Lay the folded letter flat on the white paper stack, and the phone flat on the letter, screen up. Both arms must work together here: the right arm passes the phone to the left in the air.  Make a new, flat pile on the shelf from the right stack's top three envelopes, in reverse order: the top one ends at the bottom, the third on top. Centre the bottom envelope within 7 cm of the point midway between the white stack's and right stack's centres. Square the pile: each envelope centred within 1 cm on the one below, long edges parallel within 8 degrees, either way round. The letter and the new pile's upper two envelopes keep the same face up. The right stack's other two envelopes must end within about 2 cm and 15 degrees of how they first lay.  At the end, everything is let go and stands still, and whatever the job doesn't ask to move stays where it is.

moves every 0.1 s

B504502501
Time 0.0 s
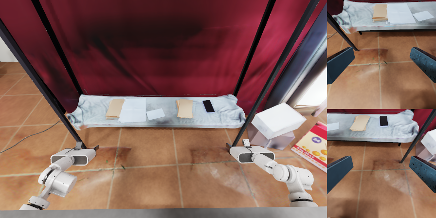C544 R599690366498564576600501502094e604640236 L392691365498565576600503500094e389640236 E500545

R500498502 L499498501 B509503500
R500498502 L499498501 B514505500
R501498501 B517506500
B518506500
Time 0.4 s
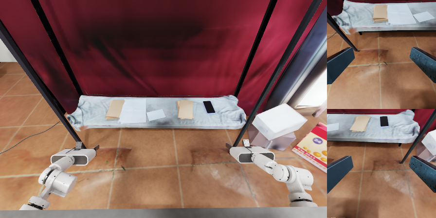C545 R599691374497565576600501503094e605641244 L392691371497565576600503501094e390641241 E500545

B518507500
B518507500
B519507500
B519507500
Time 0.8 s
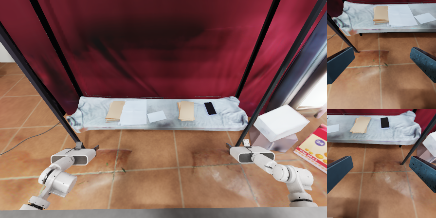C545 R600691373498564576600501502094e606641242 L394691371497565576600503501094e391641241 E500545

B519506500
B518506500
B518506500
B518507500
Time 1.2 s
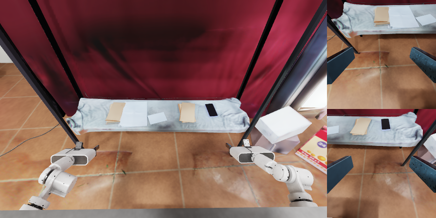C545 R597691370498564576600501502094e602642240 L391692370498565576600503500094e388641240 E500545

B518507500
B518507500
B518507500
B518506500
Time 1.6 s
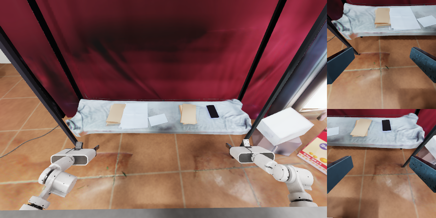C545 R602693369498564576600501502094e608643239 L396693369498565576600503500094e393643239 E500545

B518506500
B519506500
B519507500
B519507500
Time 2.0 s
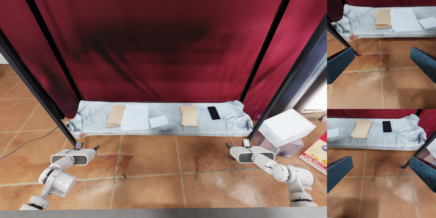C545 R595689372497564576600501504094e603639242 L389689367496565576600503502094e388639237 E500545

B518507500
B518507500
B518507500
B518506500
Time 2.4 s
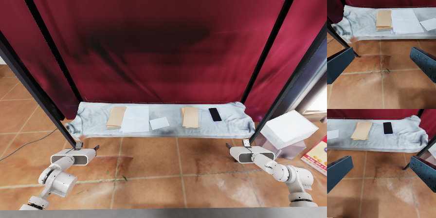C544 R599689371498564576600501502094e605639240 L393689370498565576600503500094e390639240 E500545

B518506500
B518506501
B518507500
B518507500
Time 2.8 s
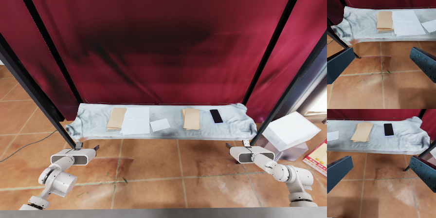C544 R606690375497564576600501503094e613640245 L399690372497565576600503501094e398640242 E500545

B518507500
B519507500
B519506500
B519506500
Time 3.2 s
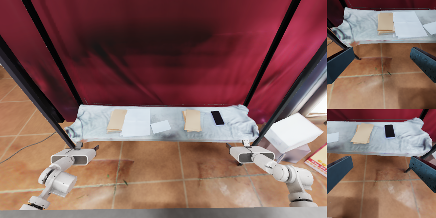C546 R599692369498564576600501503094e605642239 L393692367497565576600503501094e390642237 E500545

B518506500
B518507500
B518507500
B518507500
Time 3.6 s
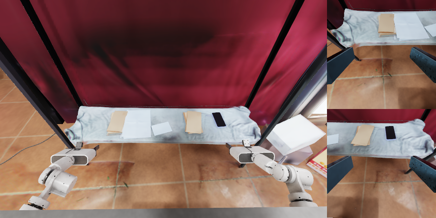C545 R599692370498564576600501502094e605643240 L393693368497565576600503501094e390642238 E500545

B518507500
B518507500
B518507500
B518506500
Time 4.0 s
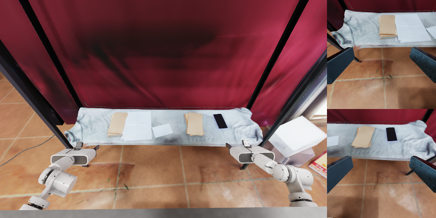C545 R600691369497564576600501503094e607641239 L394691366497565576600503501094e392641236 E500545

B518506500
B518506500
B519507500
B519507500
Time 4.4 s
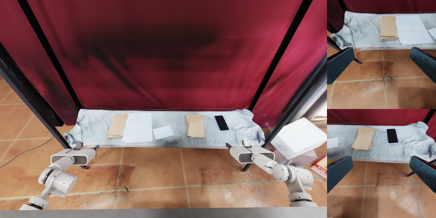C545 R600688373497564576600501503094e607638243 L394688369497565576600503502094e392638239 E500545

B519507500
B518507500
B518507500
B518506500
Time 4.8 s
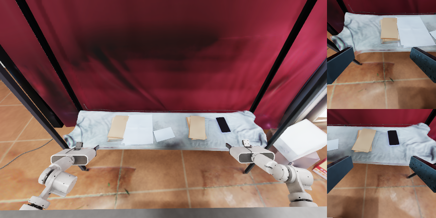C544 R594690373498564576600501502094e599640243 L387690372498565576600503500094e384640242 E500545

B518506500
B518506500
B518507500
B518507500
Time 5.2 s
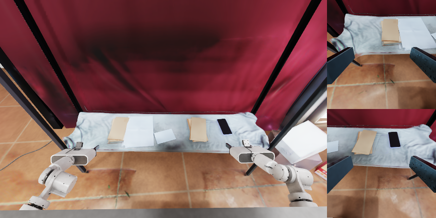C545 R593689366499564576600501501094e598640235 L387690366498565576600503500094e383639236 E500545

B519507500
B519507500
B519507500
B518506500
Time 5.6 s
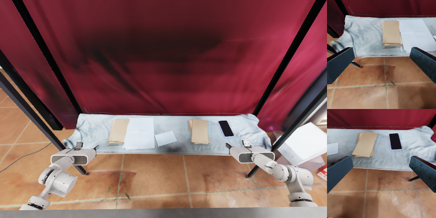C545 R601692373497564576600501503094e607643243 L394692370497565576600503501094e392642240 E500545

B518506500
B518506500
B518507500
B518507500
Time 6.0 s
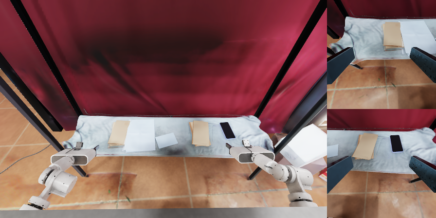C545 R602692371498564576600501503094e608642241 L396692369497565576600503501094e393642239 E500545

B518507500
B518507500
B518507500
B518506500
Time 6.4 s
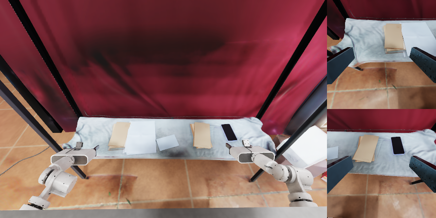C545 R599691371498564576600501502094e605642241 L393692370498565576600503500094e390641240 E500545

B519506500
B519506500
B519507500
B518507500
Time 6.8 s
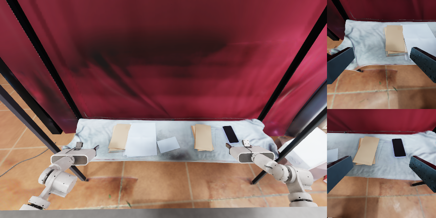C545 R601691371498564576600501502094e607641241 L394691369497565576600503501094e392641239 E500545

B518507500
B518507500
B518507500
B518507500
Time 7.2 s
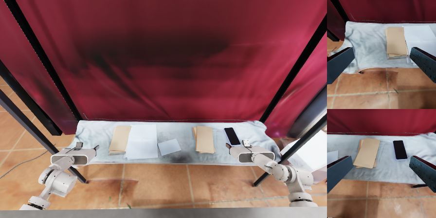C544 R600688370498564576600501502094e606639240 L394689368497565576600503501094e391639238 E500545

B518506501
B518506501
B518506500
B519507500
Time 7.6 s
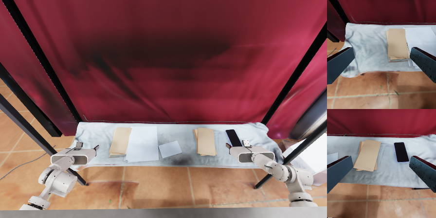C545 R597693373498564576600501502094e603643242 L391693372498565576600503500094e388643242 E500545

B519507500
B519507500
B518507500
B518506500
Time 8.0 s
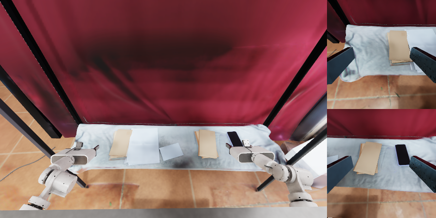C545 R604691376497564576600501503094e611641245 L397691372497565576600503502094e396641242 E500545

B518506500
B518506500
B518507500
B518507500
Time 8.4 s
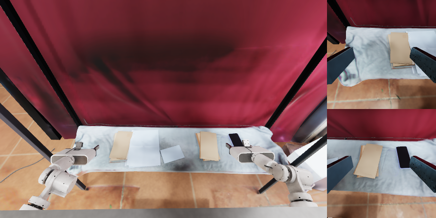C544 R599693371498564576600501502094e606644241 L393694369497565576600503501094e391643239 E500545

B518507500
B518507500
B519507500
B519506500
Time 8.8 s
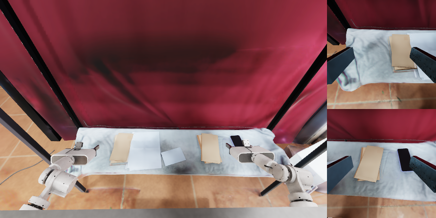C544 R597691370498564576600501502094e603641239 L391691368497565576600503501094e388641238 E500545

B519506500
B518506500
B518507500
B518507500
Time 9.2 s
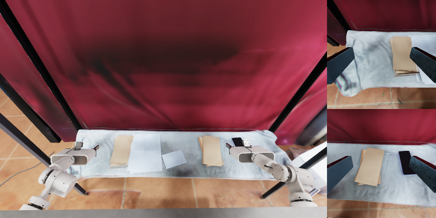C544 R596691372498564576600501502094e602642242 L390692370497565576600503501094e387641240 E500545

B518507500
B518507500
B518506500
B518506500
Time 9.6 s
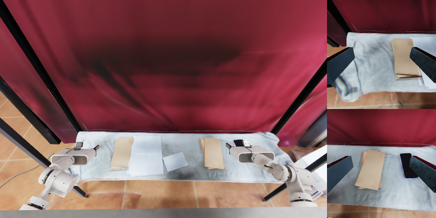C545 R599690370498564576600501502094e605641240 L393691369497565576600503500094e390641239 E500545

B518506500
B518507500
B519507500
B519507500
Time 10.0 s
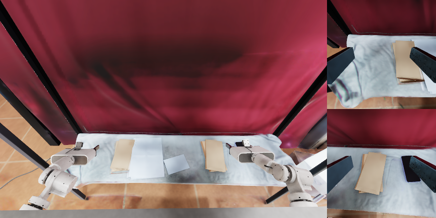C545 R598691370498564576600501502094e604641240 L392691369498565576600503500094e389641239 E500545

B519507500
B518507500
B518507500
B518506500
